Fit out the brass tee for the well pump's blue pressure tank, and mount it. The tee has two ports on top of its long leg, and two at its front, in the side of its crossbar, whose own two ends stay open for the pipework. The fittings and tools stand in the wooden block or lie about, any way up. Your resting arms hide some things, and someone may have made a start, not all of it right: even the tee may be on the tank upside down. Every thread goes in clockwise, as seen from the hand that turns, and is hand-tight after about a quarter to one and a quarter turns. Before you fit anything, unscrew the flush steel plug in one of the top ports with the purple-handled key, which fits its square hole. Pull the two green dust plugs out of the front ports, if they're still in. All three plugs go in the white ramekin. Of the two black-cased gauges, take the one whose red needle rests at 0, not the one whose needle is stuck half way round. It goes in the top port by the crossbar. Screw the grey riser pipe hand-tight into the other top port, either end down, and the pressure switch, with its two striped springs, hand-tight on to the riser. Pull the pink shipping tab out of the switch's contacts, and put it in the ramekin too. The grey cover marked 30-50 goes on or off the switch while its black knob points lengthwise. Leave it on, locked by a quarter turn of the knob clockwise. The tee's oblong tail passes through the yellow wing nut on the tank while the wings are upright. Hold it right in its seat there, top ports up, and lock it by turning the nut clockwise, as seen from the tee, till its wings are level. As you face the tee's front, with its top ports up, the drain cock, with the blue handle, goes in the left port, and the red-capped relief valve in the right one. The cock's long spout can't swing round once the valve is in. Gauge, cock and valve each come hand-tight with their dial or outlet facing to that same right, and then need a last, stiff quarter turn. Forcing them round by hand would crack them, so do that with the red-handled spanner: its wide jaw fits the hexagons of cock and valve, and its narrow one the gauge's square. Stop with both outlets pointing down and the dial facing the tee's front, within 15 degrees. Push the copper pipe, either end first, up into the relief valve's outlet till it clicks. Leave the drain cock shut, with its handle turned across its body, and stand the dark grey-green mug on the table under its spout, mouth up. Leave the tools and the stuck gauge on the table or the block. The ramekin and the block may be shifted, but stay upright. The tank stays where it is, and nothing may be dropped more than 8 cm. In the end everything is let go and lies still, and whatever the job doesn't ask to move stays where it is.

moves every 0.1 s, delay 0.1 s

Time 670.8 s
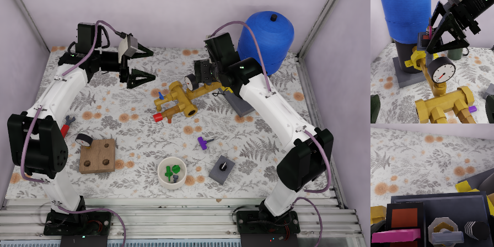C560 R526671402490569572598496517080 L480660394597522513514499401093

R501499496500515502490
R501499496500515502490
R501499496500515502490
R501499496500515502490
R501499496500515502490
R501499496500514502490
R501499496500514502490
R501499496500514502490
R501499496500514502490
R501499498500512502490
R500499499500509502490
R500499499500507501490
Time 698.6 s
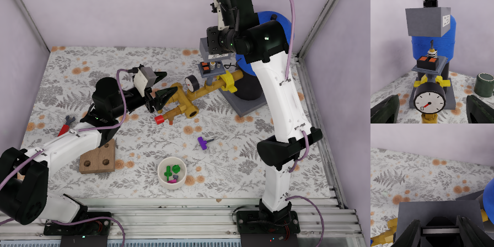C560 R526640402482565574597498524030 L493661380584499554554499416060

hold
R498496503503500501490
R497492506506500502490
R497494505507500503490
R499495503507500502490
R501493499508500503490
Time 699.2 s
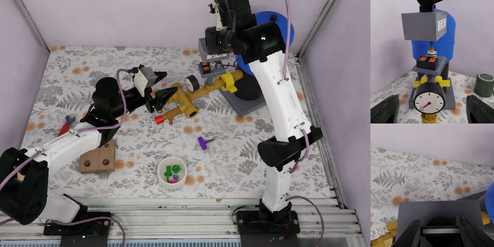C560 R525643403483565574597498525030 L493661380584499554554499416060

R502487497509499503490
R502492498508500503490
R501496500507500503490
R501503501506500502490
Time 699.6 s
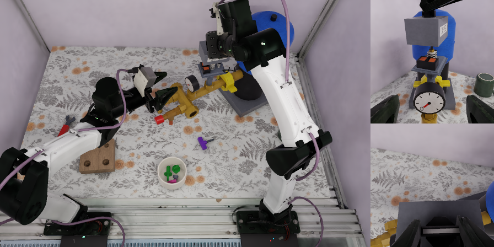C560 R525644402482563576597498525030 L493661380584499554554499416060

R502508502505500502490
R503507501504501502490
R503503501505501502490
R501499500505500502490
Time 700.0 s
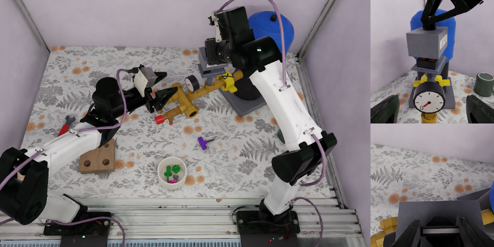C560 R526650402482564575597497525030 L493661380584499554554499416060

R502499499505500502490
R502498499504500502490
R502499498504500502490
R502496498504500502490
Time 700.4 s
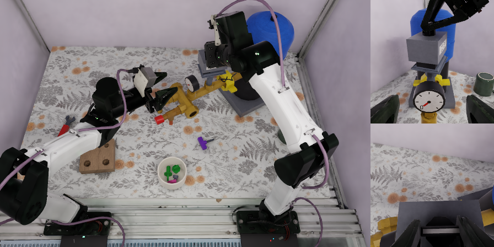C560 R525653402482563575597497525030 L493661380584499554554499416060

R503498498503500501490
R503497497
R503496497
R503496497
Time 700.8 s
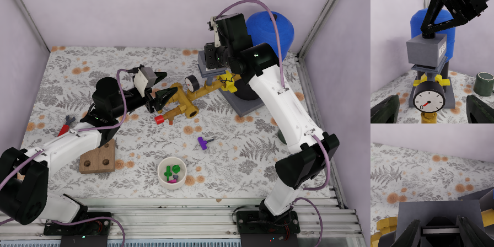C560 R526654402482563575597497526030 L493661380584499554554499416060

R502495498
R502495498
R502495498
R502495498
R502495498
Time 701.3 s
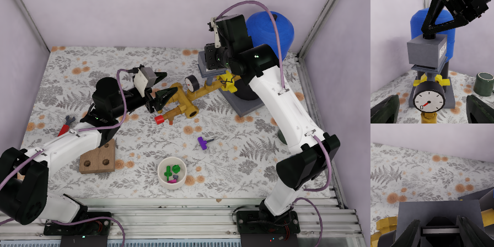C560 R526654402482563576597497526030 L493661380584499554554499416060

R502495499
R501497500
hold
hold
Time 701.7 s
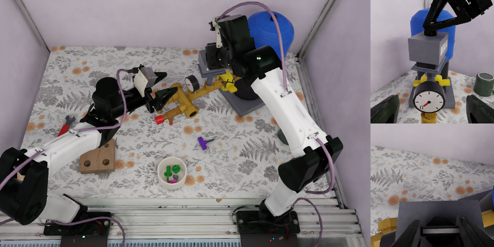C560 R526652402481561577597498526030 L493661380584499554554499416060

R501502500
R501502500
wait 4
R499501499
R498501499
R497501498
R497501498
R497502498
R498503498
R499504499
R499504499
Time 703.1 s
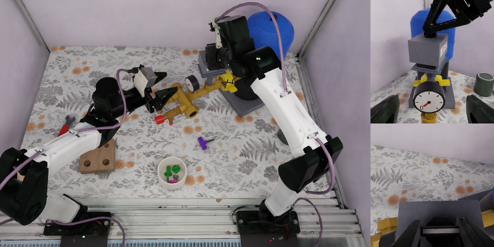C560 R526653402481561577597498526030 L493661380584499554554499416060

R499503499
R500504499
R500506499
R501508499
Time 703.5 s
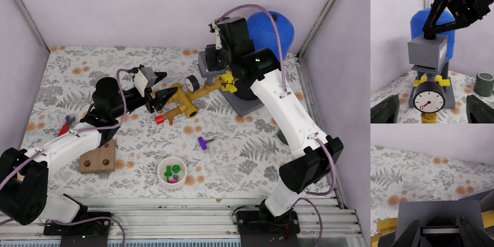C560 R526654402481560577597498526030 L493661380584499554554499416060

R501510499
R502512498
R501512498498501498490
R501512498497501497490
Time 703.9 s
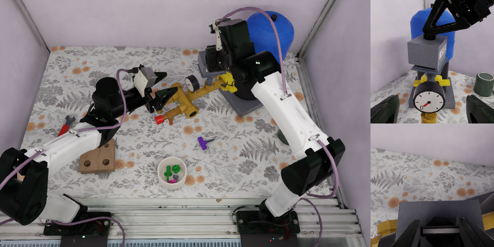C560 R526654402480558579597499526030 L493661380584499554554499416060

R500511498497501497490
R501511498496501497490
R502511498496501497490
R502511498496501497490
R502511498496501497490
R502510498497501497490
R502510498497501497490
R502510499497501497490
R502510499497501498490
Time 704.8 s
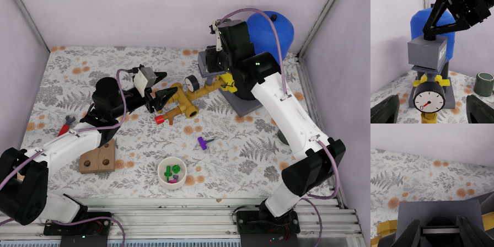C560 R526654402480558579597498525030 L493661380584499554554499416060

R502510499497501498490
R501508500497501499490
R501508500497501499490
R501508500497501499490
R501508500
R501508500
R501507500
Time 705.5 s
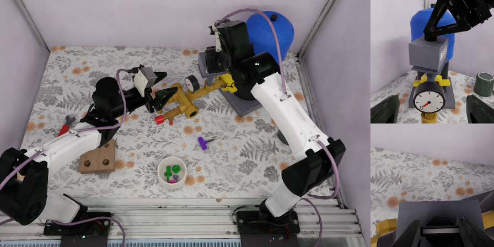C560 R526655401481559579597498525030 L493661380584499554554499416060

R500506500
R499506500
R499506500
R499506500
R499506500
R499506500
R499506500
R499506500
R499506500
R499505500
R500503500499500499490
R501503499
R501503498498499499490
R501502498497499499490
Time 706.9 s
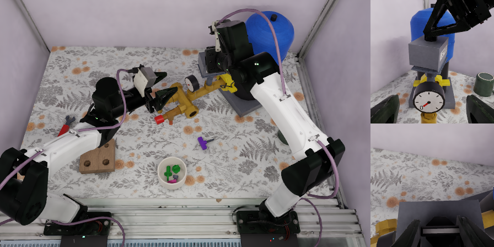C560 R526655401482559579597497524030 L493661380584499554554499416060

R501502497496499499490
R501500498497499500490
R501498498497499500490
R501498498
R501498498
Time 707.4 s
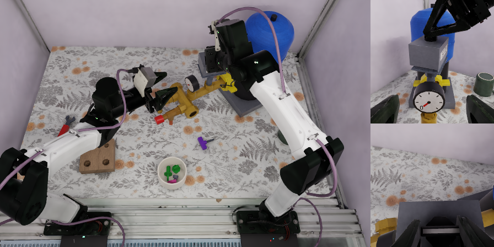C560 R526655401482560578597497524030 L493661380584499554554499416060

R501498498
R501498498
R501498498
R501498498
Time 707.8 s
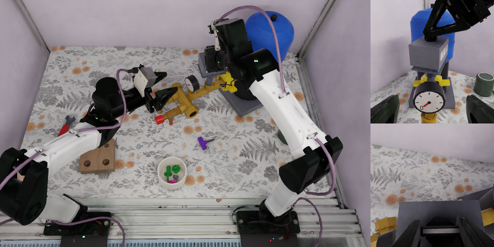C560 R526655401483561577597497524030 L493661380584499554554499416060

R501498498
R500496500
R500494501
R500494501
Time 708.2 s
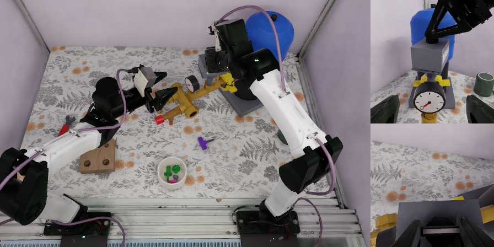C560 R526656401482563576597498525030 L493661380584499554554499416060

R500494501
R500494501
R500494501
R500495501
R499496502503500501490
R500498501
R500500501
R500501501
R500503501
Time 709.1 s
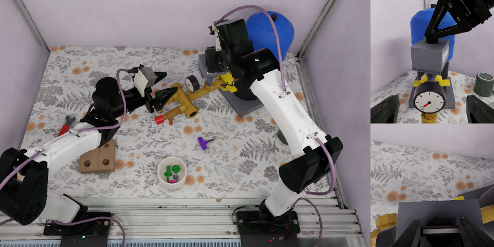C560 R526656401482563575597498525030 L493661380584499554554499416060

R500505500
R501506500501500500490
R501506500
R501506500
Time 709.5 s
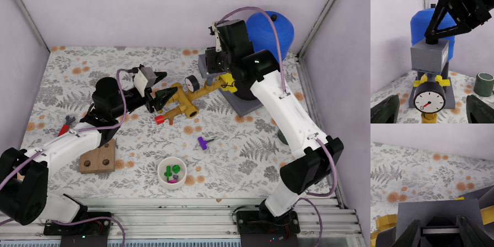C560 R526656401481562576597498525030 L493661380584499554554499416060

R501506500
R501506500
R501506500
R501506500
R501506500
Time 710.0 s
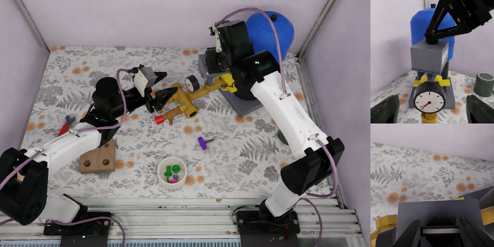C560 R526656401481561577597499525030 L493661380584499554554499416060

R501505500
R501505500
R501505500
R501505501
R501505500
R501505500
R501505500
R501505500
R501505500
R501505500
R503506500498508499490
R506506499498516499490
R506507498498520499490
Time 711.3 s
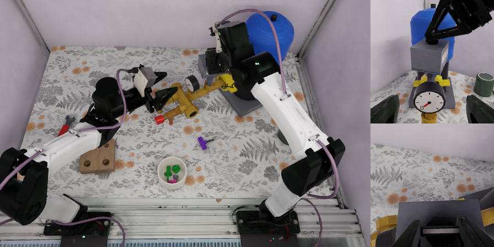C560 R526656401481561577597499524029 L493661380584499554554499416060

R506506499498522499490
R507506498498521499490
R507506498497520499490
R507507497497520499490
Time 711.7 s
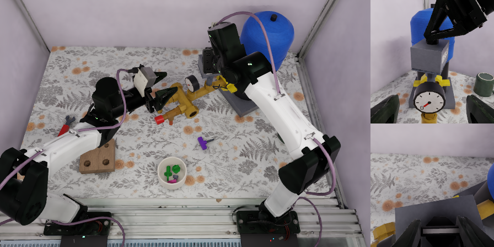C560 R526656401493560580600499510029 L493661380584499554554499416060

R507507497497520499490
R507507496497520499490
R507507495497520499490
R507508494497520499490
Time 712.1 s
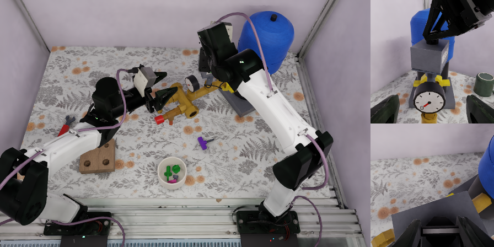C560 R527656401504560580600500495029 L493661380584499554554499416060

R508508494497520498490
R509509492497520498490
R511509491496521497490
R508508492497517498490
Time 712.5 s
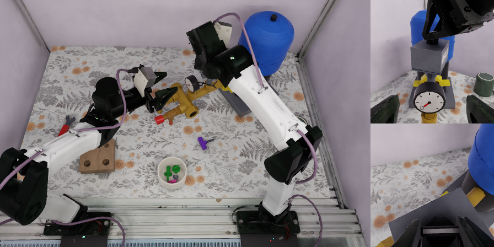C560 R527656400516560578598500480029 L493661380584499554554499416060

R506507494497514498490
R503506496498510499490
R500505498498509499490
R498504499499507500490
